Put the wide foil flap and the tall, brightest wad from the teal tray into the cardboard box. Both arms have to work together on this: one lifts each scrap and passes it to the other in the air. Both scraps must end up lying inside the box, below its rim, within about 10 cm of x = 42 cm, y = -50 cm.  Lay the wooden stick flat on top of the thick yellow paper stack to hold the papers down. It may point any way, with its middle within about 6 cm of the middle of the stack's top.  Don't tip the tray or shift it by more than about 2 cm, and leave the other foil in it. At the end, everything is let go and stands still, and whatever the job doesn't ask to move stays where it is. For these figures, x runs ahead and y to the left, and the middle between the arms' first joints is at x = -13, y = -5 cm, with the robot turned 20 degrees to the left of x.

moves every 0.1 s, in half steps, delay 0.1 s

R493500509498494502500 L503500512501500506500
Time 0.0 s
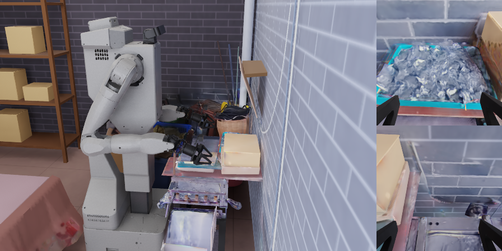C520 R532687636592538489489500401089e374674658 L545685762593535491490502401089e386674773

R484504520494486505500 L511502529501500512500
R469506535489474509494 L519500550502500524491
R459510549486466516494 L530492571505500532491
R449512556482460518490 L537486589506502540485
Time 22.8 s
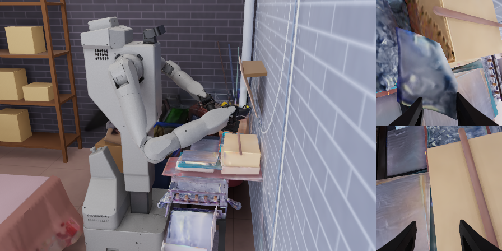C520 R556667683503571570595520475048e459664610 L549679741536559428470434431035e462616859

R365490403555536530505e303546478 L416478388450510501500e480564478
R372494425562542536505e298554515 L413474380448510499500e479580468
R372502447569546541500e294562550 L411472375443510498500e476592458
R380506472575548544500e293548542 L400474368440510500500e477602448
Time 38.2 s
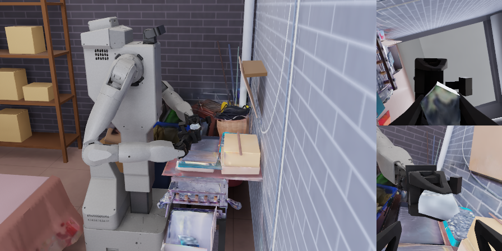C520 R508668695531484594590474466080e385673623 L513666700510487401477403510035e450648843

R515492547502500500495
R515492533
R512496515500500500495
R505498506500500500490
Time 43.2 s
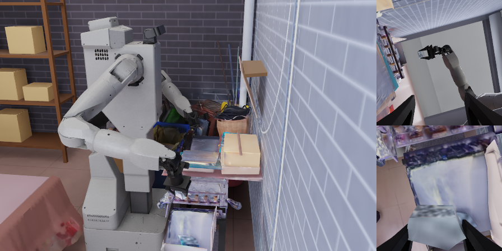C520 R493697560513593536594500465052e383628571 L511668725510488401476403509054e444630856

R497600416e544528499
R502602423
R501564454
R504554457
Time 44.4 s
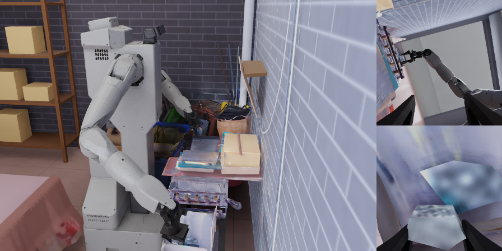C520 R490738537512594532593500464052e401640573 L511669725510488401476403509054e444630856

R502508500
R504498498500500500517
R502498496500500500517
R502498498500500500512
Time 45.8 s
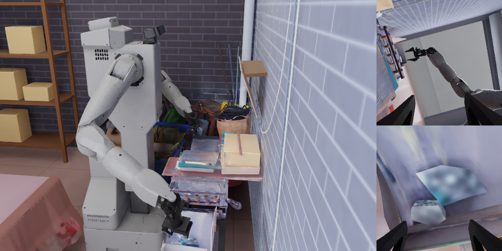C520 R493725535514594532593498464067e398636570 L511669725510488401476403509054e444630856

R480436482
R483460490
R488486503
R491500509e494490497
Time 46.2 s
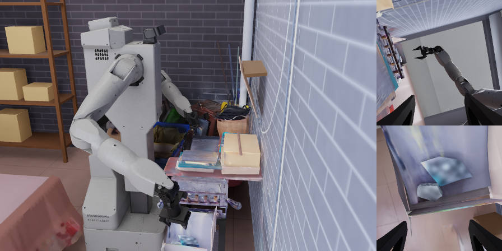C520 R491712530514594531593498465067e395628566 L511669725510488401476403509054e444630856

R493506509e496492496
R495506507
R498500504
R500498504
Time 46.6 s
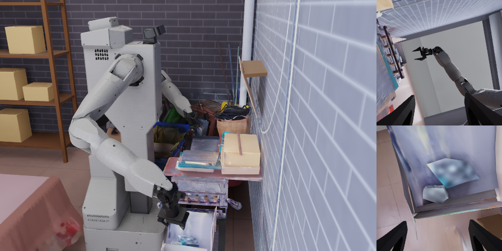C520 R489713531512594532594500465067e394627566 L511669725510488401476403509054e444630856

hold
R498502504
hold
hold
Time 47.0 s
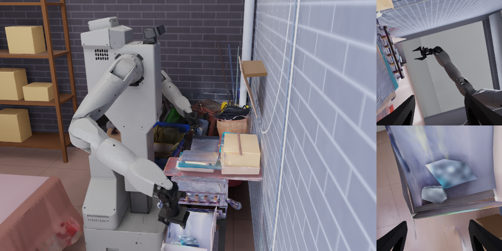C520 R490713531513594532593499464068e394627566 L511669725510488401476403509054e444630856

hold
hold
hold
hold
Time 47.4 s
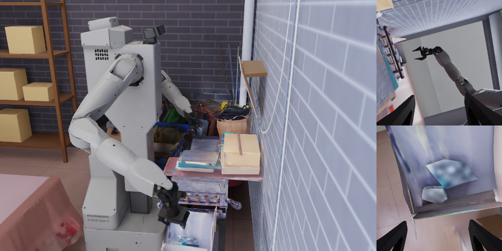C520 R489713531513594532593500464068e394627566 L511669725510488401476403509054e444630856

hold
hold
hold
hold
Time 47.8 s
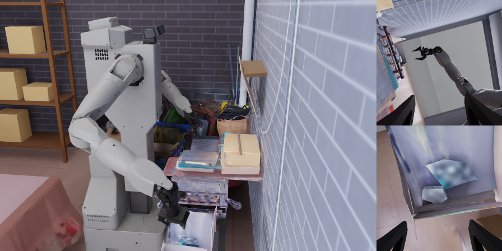C520 R489713531513594532593500464068e394627566 L511669725510488401476403509054e444630856

hold
hold
hold
hold
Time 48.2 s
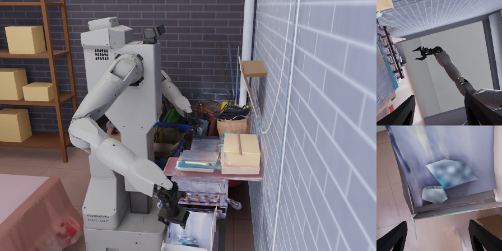C520 R489713531513594532593500464068e394627566 L511669725510488401476403509054e444630856

done
